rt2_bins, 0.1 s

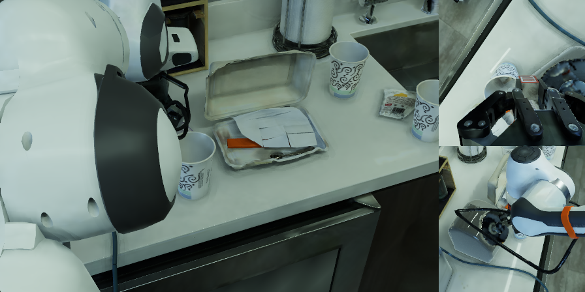R 595 -171 160, 7 -9 -99, 74 67 -1, 29. Camera -193 -38 859, 70 -22 -68, -30 -95 0

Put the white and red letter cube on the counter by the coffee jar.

0 125 139 126 126 127 137 255
